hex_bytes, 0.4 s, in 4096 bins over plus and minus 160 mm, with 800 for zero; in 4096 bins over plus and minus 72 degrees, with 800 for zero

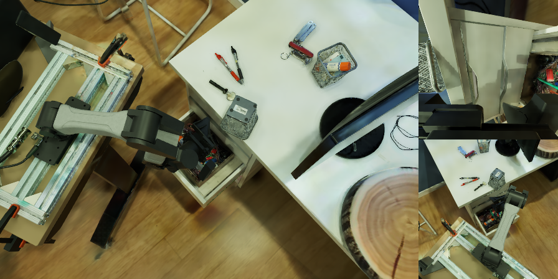R -18 1111 384, 68 38 63, -29 93 -24, 74. Camera 1031, 0 96 29, 100 0 0

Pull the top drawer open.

8138269208038007FB015
